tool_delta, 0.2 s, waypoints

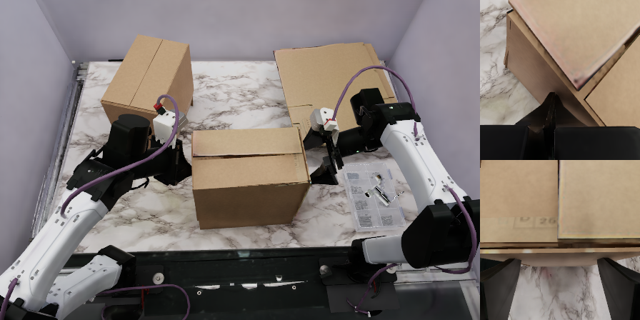R 183 713 412, -90 43 -8, -7 4 100, 88. L -92 712 390, 66 55 51, 74 -36 -56, 0. Camera 933, 3 86 51, 100 -4 0

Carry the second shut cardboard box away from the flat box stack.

R505504505497499499501 L506502506502501499500
